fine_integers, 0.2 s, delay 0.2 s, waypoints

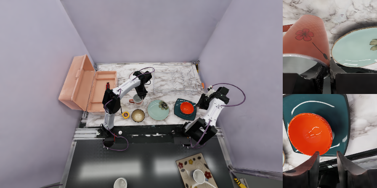R 174 -405 146, 42 2 -91, -38 -90 -20, 28. L 258 35 131, 2 0 -100, 36 -93 1, 9. Camera -167 41 950, 49 0 -87, -1 -100 0
17414,-40549,14566,-28918,6430,-6310,2797,25833,3502,13055,30843,5724,381,932

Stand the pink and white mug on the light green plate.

17385,-40587,14597,-28972,6463,-6355,2780,24301,3293,14409,31780,-163,45,0
